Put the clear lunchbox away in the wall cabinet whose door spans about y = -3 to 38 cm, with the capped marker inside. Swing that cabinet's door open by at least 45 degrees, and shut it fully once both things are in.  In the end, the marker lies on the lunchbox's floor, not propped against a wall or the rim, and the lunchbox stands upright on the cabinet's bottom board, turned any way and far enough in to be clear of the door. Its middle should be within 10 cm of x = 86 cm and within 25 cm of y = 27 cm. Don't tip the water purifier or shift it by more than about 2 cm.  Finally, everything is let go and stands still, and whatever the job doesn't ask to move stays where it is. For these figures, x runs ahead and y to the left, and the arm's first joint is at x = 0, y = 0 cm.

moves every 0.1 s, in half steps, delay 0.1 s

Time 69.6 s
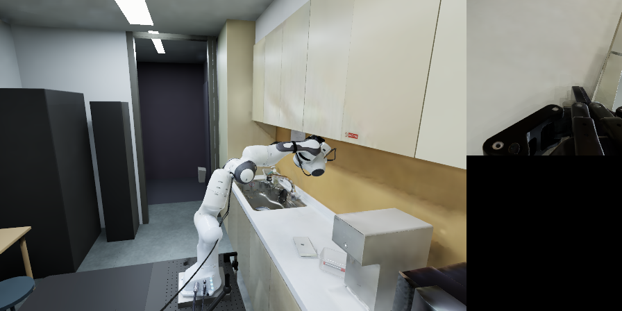C512 R634543634519449584403501523000e508580541

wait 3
R484498498500500502500
R470498498498500504500
R445496492
R424496487
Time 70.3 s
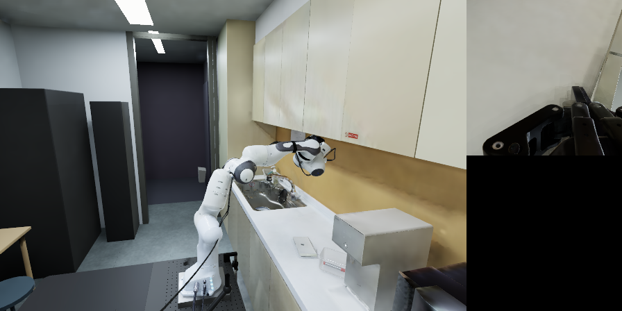C512 R633543635519449584403501523000e507579541

R403494477
R388492471
R398492470
R395492462
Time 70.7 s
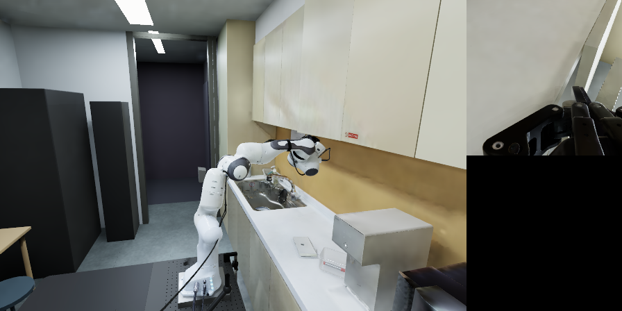C512 R623543633520450584403500523000e498574538

R392494456
R398498456
R397498448
R395498444
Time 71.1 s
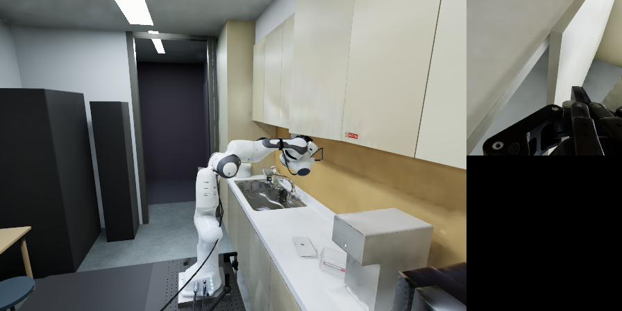C512 R611542629520450584403500523000e486569533

R397498442
R396498436
R397496429
R401496429
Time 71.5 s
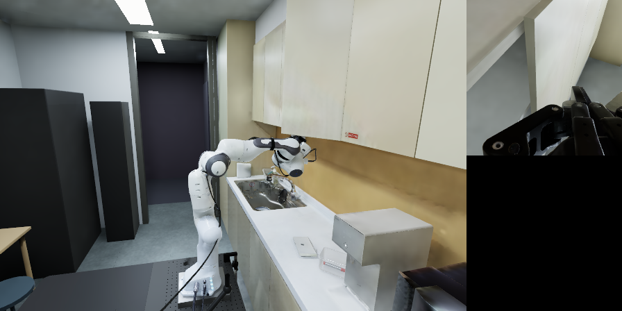C512 R600542623520450584403500523000e474567529

R405496425
R404496421
R410496420
R412498416
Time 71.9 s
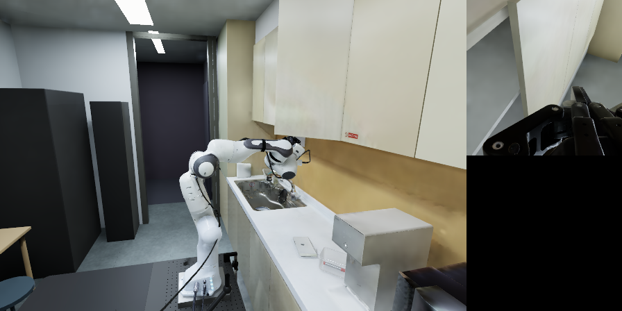C512 R589542614521450584403500525000e461567524

R413498411
R418498415
R421498411
R423496406
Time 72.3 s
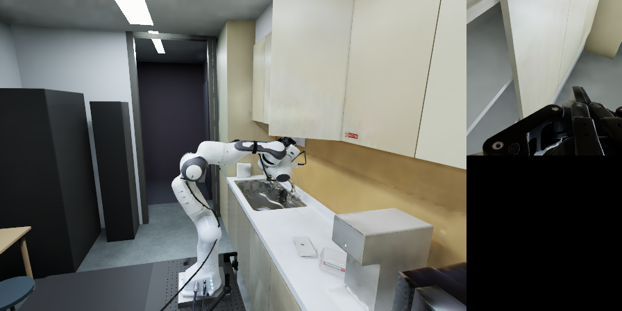C512 R580542603521450584403501525000e450569520

R429496408
R434496403
R436496401
R442496404
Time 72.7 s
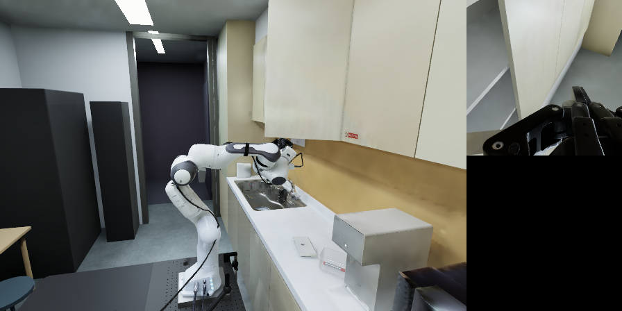C512 R572542591521450584403501525000e440572517

R446496402
R450496399
R457496404
R462496400
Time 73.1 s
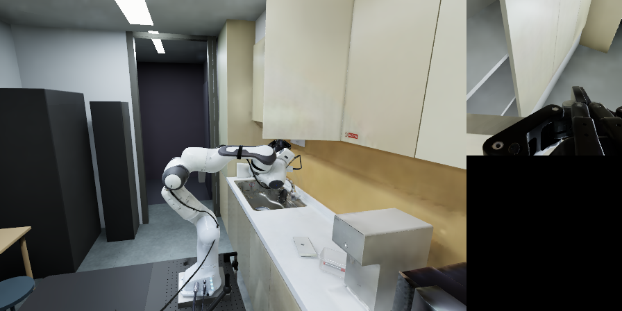C512 R567542578521450584403501525000e433575514

R466496397
R472496413
R476496416
R479496426
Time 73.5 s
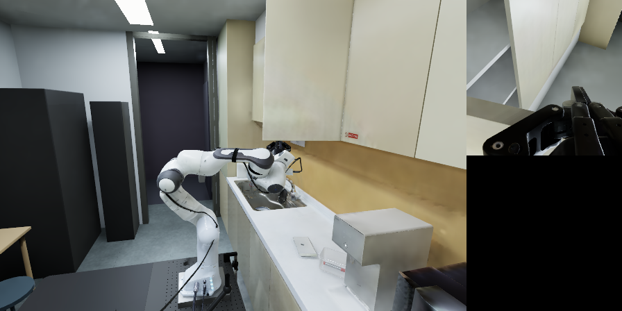C512 R563542565521450584403502525000e430577513

R484496431
R487498443
R490498451
R493498459
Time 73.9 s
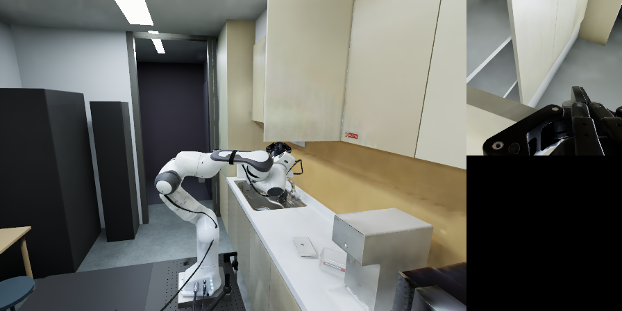C512 R562542557521449583403502525000e429577512

R496498462498496504500
R498498464498496504500
R500496464496496504500
R500496464496496504500
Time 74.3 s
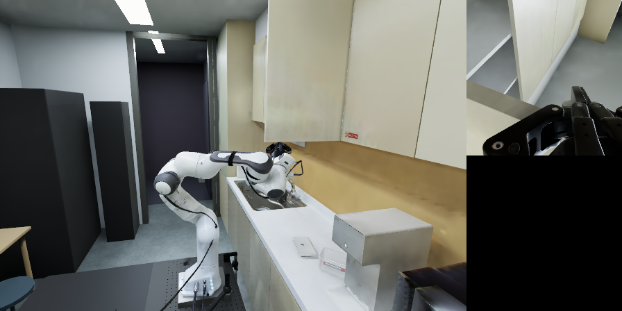C512 R561542553520448583403502525000e429577512

R502496464496496504500
R504496467498496504500
R505496473499498506500
R506496479497498506500
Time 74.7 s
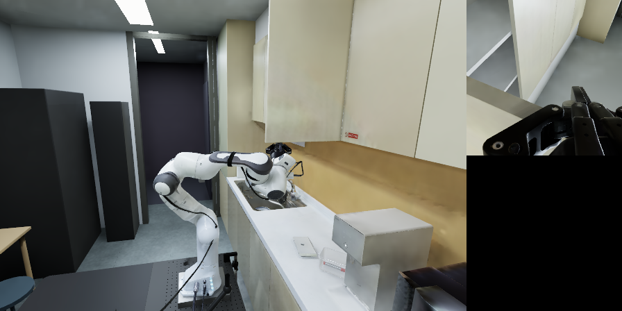C512 R560542551520448583403502525000e429577512

R506496483497496506500
R506496485496496504500
R506496485496496504500
R507496487
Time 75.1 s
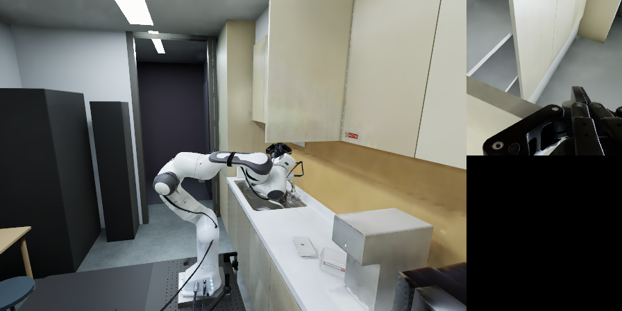C512 R560542550520449584403501524000e429577512

R505496489
R505496493
R504496498
hold
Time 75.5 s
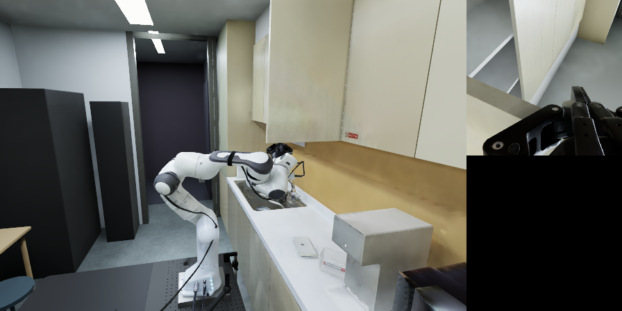C512 R561542548520450584403500523000e430577511

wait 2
R498500502
hold
R500530498500502500500
R503558492500504502500
R503578488498506502500
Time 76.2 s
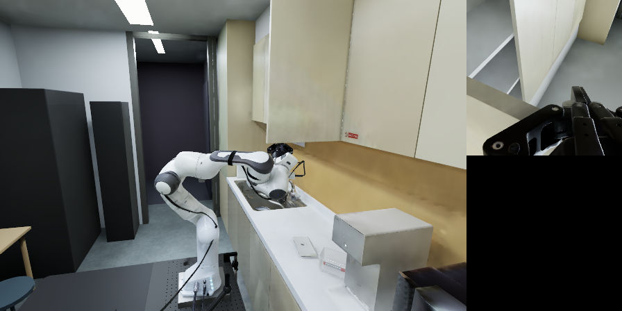C512 R562542548520451585403500523000e430577512

R515594492491516505500
R526600495485526508500
R538598502477538511500
R547598505472546515500
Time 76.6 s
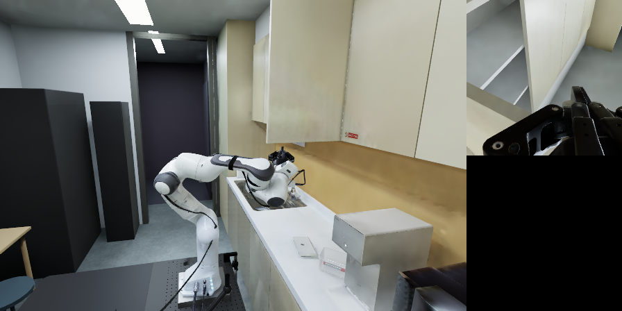C512 R565553546527454585404497529000e430577513

R548594511468548516500
R543594509466550516500
R543596505466550518500
R543600503466548520500
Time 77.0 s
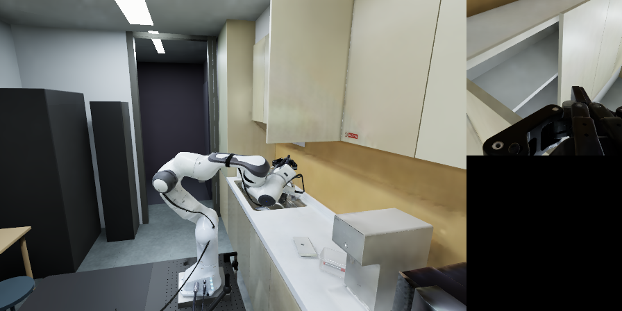C512 R574564547548469582413494549000e426578519

R540604499466548522500
R540606495469546524500
R539606491471546528500
R539604487473546529500
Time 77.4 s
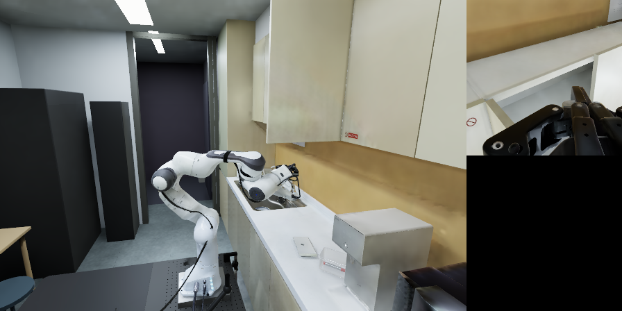C512 R582576548567487573426494567000e423580526

R539604485475546531500
R536604482478546533500
R536604480480546535500
R537604475480546535500
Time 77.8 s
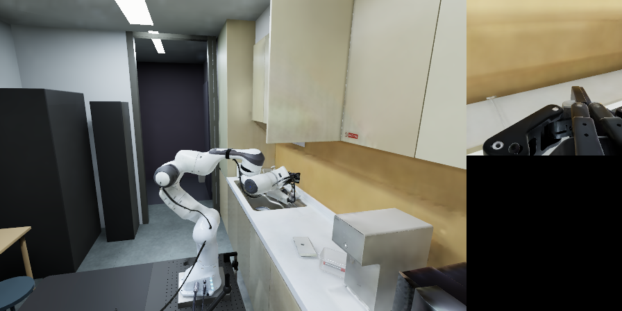C512 R589589548580507559441492581000e423580533

R539606473480544537500
R541608469480544539500
R544608467481544541500
R546602466483544540500
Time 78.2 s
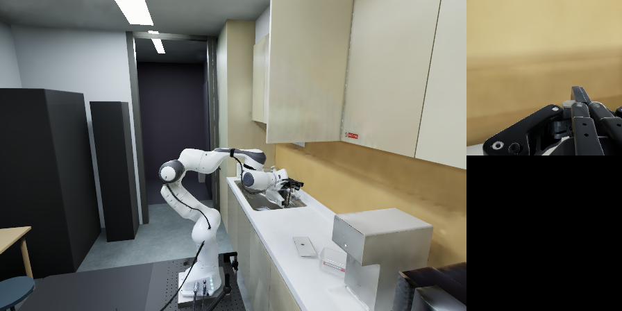C512 R594603548587526542459489591000e426579539

R551598468482544538500
R553596468482544536500
R539568469487534524500
R539566469486534522500
